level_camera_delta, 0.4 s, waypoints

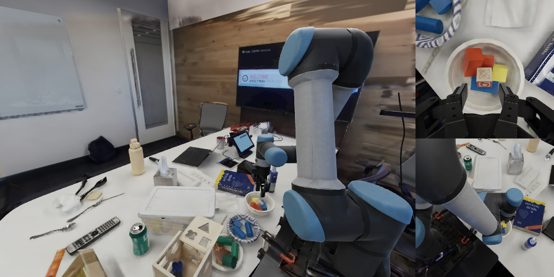R 281 565 718, 2 100 -8, -17 8 98, 46. Camera 684, 0 36 93, 100 -1 0

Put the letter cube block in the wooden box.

R500553497500499500501
